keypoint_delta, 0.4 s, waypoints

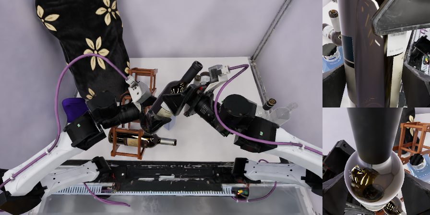R 25 440 294, -67 2 75, 61 59 53, 74. L -9 497 273, 93 12 36, 37 -9 -93, 75. Camera 853, -3 87 49, 100 3 0

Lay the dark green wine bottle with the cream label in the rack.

R504521491488529494516527502 L499488499487485539517475465
